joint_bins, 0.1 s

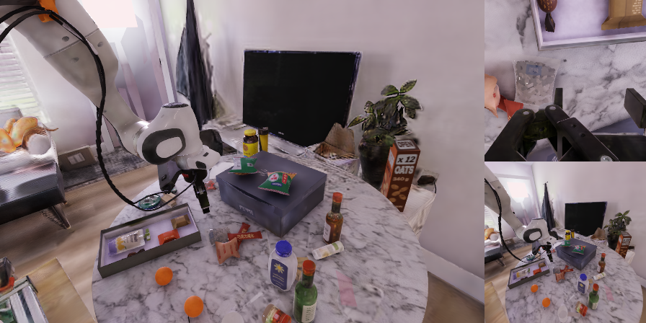R joints 35 28 -21 -132 21 162 27, 531 98 95, 8 -3 -100, 51 86 2, 65. Camera 150 -427 588, 66 59 -47, 64 -76 -6

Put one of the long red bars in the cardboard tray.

121 132 126 132 129 130 127 118
